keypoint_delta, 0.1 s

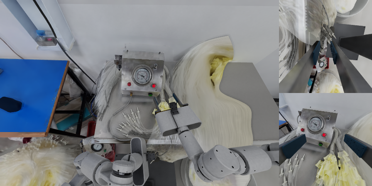R 125 519 223, -21 38 90, 97 -1 23, 94. L 35 673 -38, 26 97 3, 9 1 -100, 24. Base. Camera 715, 0 90 44, 100 0 0

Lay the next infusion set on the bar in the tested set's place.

R500500500 L501492499502499495501499504 B500500500
